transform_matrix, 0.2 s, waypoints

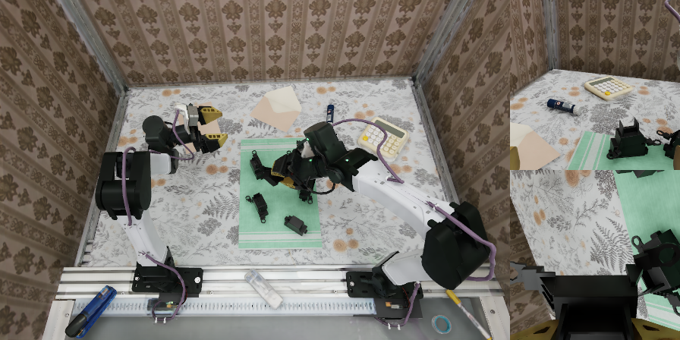R 253 -15 173, 16 73 -66, -25 -62 -75, 31. L 400 154 205, 26 -97 5, -97 -25 3, 77. Camera -146 -2 943, 47 6 -88, 3 -100 -5
right matrix: 0.956 -0.247 0.157 0.253 -0.280 -0.619 0.734 -0.015 -0.084 -0.745 -0.661 0.173; gripper: 0.031
left matrix: 0.015 -0.967 0.256 0.400 0.056 -0.254 -0.965 0.154 0.998 0.029 0.051 0.205; gripper: 0.077

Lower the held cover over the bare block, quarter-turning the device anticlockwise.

right matrix: 0.920 -0.350 0.177 0.213 -0.382 -0.699 0.604 -0.042 -0.088 -0.624 -0.777 0.160; gripper: 0.000
left gripper: 0.078
